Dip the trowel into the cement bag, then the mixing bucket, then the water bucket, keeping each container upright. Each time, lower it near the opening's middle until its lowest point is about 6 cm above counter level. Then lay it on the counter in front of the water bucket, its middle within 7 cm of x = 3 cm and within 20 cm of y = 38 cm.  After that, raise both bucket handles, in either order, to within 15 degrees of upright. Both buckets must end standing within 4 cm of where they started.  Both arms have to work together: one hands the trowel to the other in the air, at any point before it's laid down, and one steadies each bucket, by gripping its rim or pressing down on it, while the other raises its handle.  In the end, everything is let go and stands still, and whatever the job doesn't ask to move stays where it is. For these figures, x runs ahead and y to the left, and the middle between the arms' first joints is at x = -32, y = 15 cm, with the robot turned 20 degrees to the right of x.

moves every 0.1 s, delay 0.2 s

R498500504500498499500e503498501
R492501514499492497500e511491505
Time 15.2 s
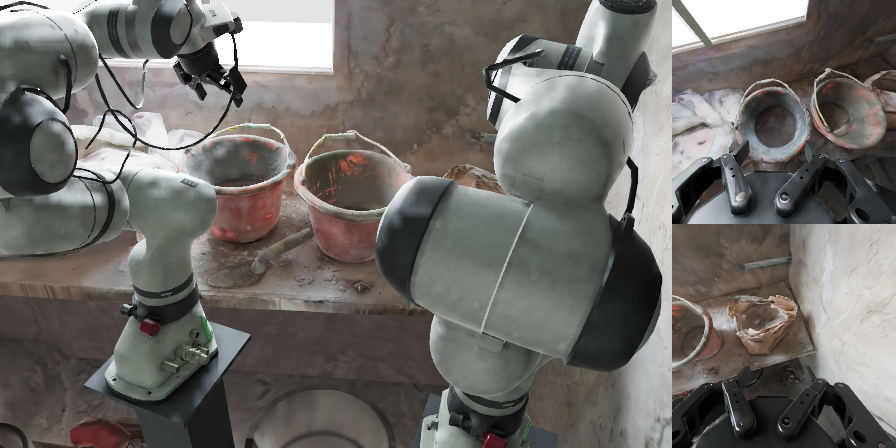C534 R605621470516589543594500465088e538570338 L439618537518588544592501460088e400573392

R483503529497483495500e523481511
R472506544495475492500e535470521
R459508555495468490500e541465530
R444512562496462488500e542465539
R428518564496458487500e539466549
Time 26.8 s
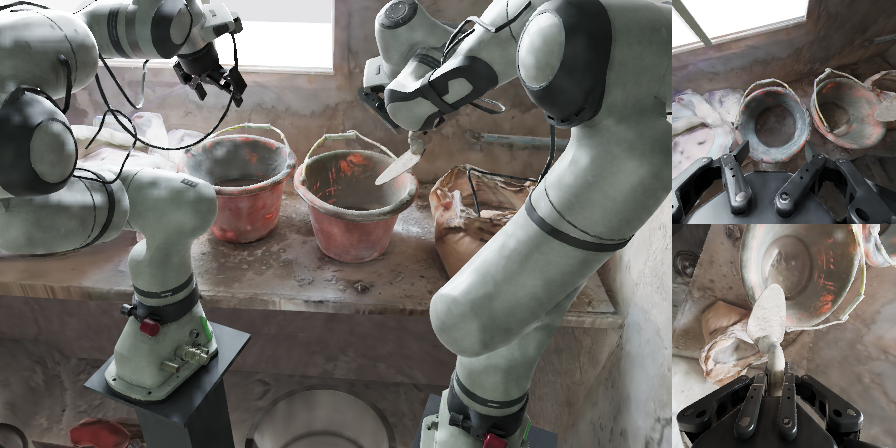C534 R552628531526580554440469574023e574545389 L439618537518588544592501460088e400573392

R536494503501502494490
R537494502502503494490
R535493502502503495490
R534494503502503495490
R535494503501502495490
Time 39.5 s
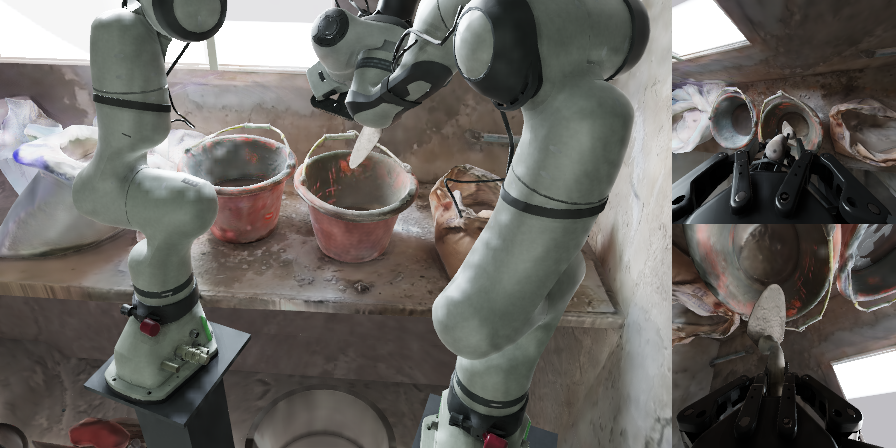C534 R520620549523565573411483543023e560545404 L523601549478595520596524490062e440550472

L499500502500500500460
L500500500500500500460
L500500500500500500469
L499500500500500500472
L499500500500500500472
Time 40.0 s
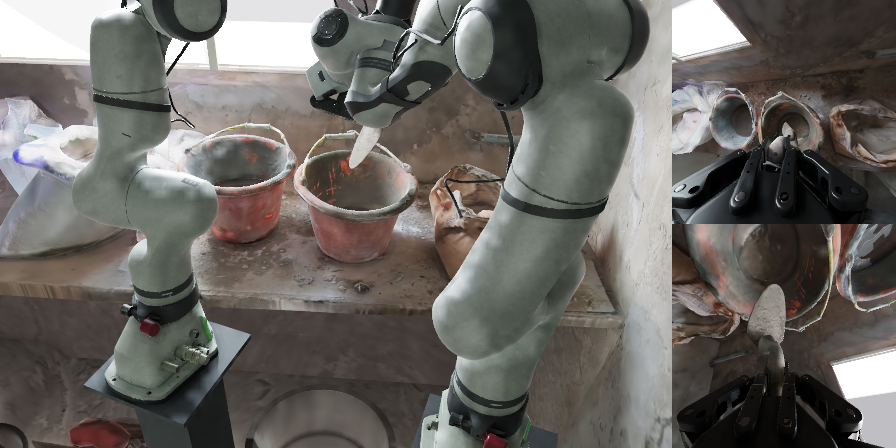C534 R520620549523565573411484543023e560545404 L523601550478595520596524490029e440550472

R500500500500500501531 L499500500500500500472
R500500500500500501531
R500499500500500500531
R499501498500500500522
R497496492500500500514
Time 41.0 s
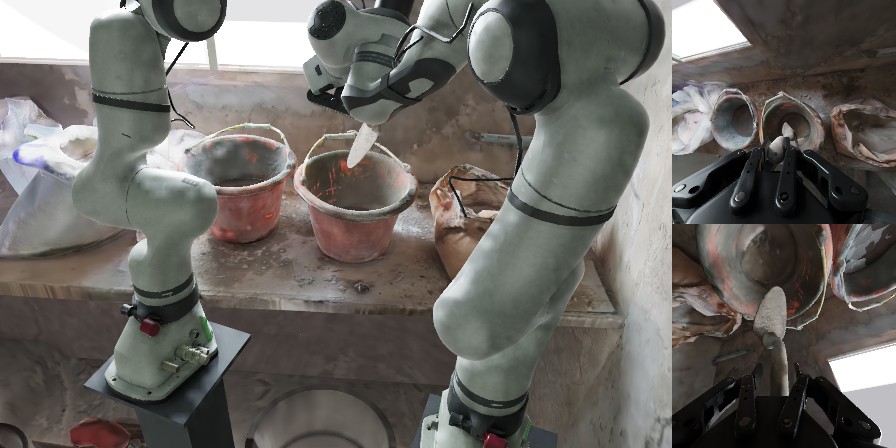C534 R517613542522565573411483543054e564544398 L520601551477595520596525489029e439549470

R505500484497501502500 L467496509499504502490
R511508489496502503500 L467496509499504502490
R518520495495502504500 L466497510499504503490
R520525498495502505500 L468497509499504503490
R523528499495502505500 L467499510499504502490
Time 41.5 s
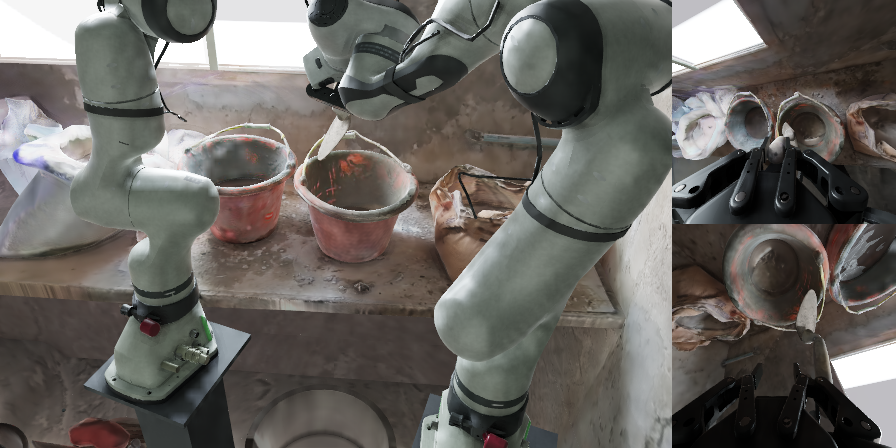C534 R521614535522569569413481547054e570545392 L503598555474595519594529482029e435547463

R522526499495502505500 L467500510499504502490
R521526498495502505500 L466501509499504503490
R522527499495502505500 L468502509499504503490
R522528500495503505500 L467504509499504502490
R521527500495503506500 L467505510499504502490
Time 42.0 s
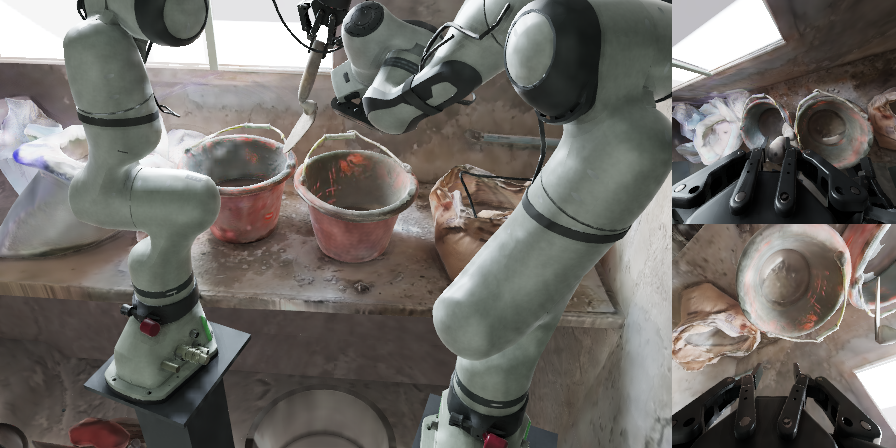C534 R533628534519577561418479553054e571545393 L486598560471594519591533474029e432545456

R521526500495502506500 L467506509499504502490
R522527500495502505500 L468507510500504503490
R522527500494502505500 L467508510500504503490
R520527500494502505500 L468508509500504503490
R520526500495502506500 L474513507499503502490
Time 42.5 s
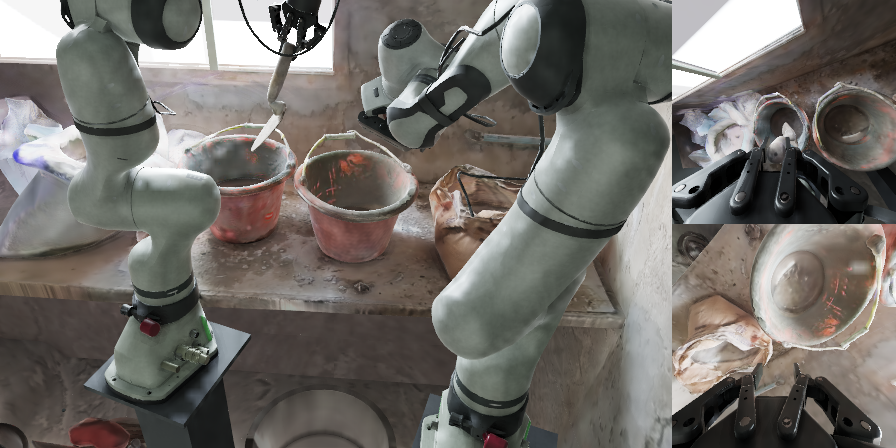C534 R545642534515584552423477560054e571545397 L469601565468593519587536467029e429545451

R520526500496502505500 L479517507500503502490
R517523500496502504500 L487525504
R514519501496502504500 L492529503
R509513501497501503500 L497533500
R507510501498500502500 L499534501
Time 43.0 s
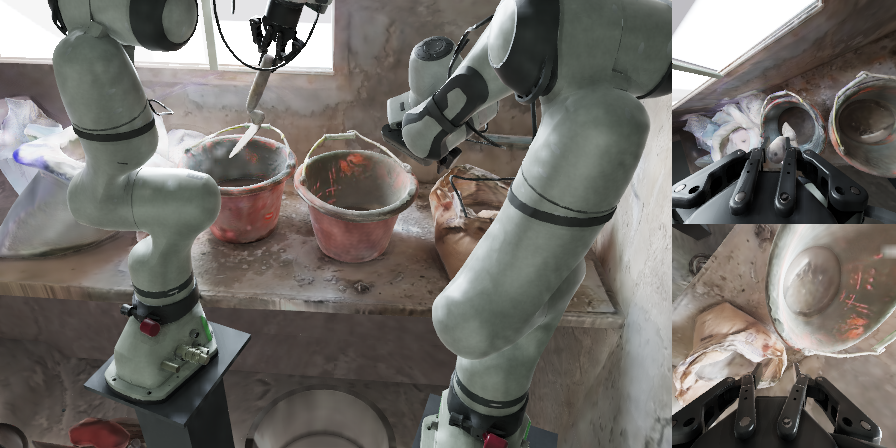C534 R556654533510589544428476565054e570545402 L459612568467592519585538464029e428545449

R503505501 L499535501
R501502501 L500535501
L500535501
L501531501
L500520501
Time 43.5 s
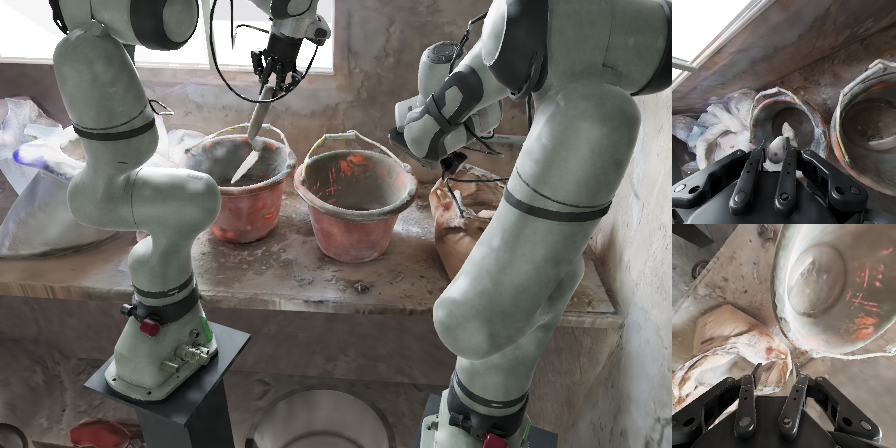C534 R558657533509590543429476566054e569545404 L459630568467592519585538464029e428545450

L500515501
L500514501
L500517501
L501514501
L500509500
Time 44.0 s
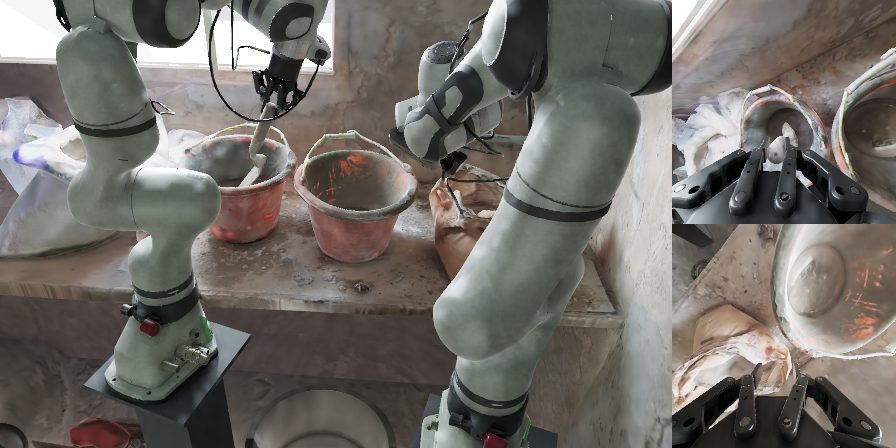C534 R558657533509590543428476566054e569545404 L459640568467592519585538464029e428545452

L500507500
L500508500
L500508501
L500507501
L500506501
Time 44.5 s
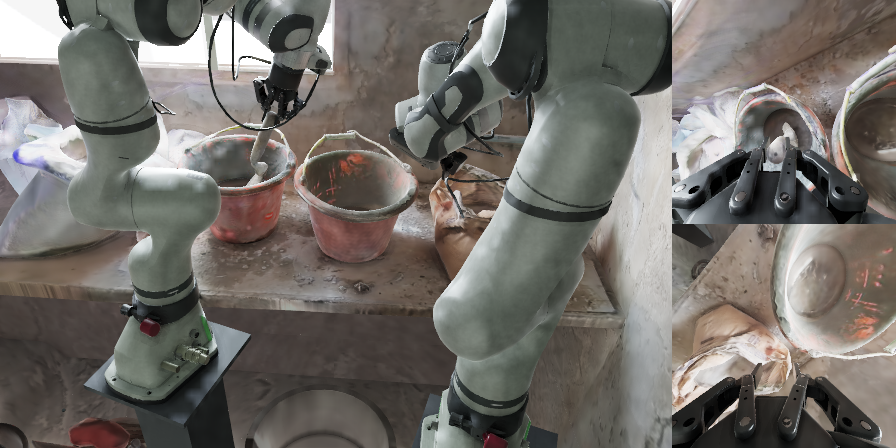C534 R558657534509590543428476566054e569545404 L459644568467592519585538464029e429545454

L500504501
hold
hold
hold
hold
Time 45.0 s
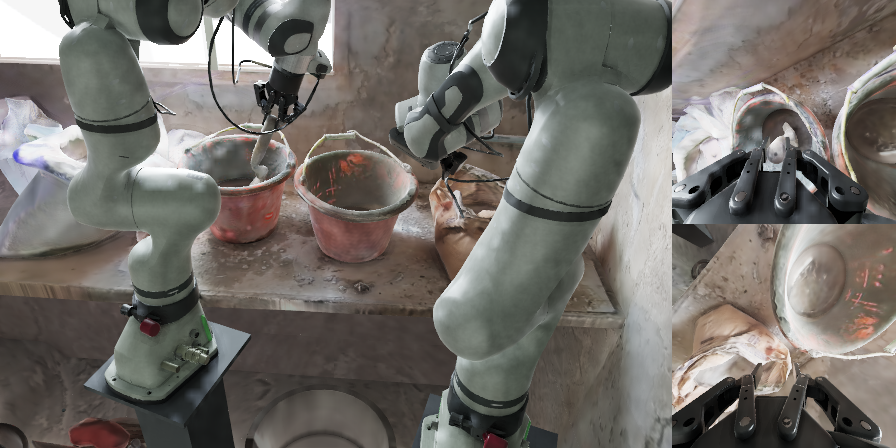C534 R558657534509590543428476566054e569545404 L459645568467592520585538464029e429545454

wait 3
L500492500
L500484500
L500463499
L499450498
L500441498
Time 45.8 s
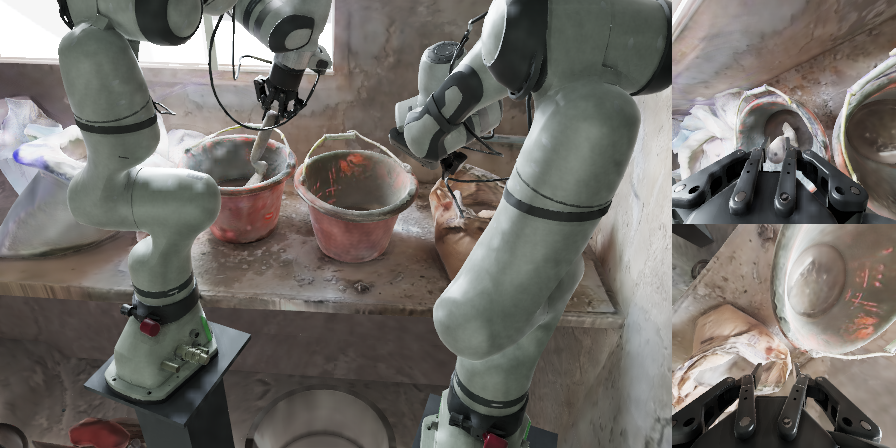C534 R558657534509590543428476566054e569545404 L459639568467592520585539464029e428545453

L500443497
L501453494499501501490
L500459491499502502490
L500473484500503504490
L499480480501503505490
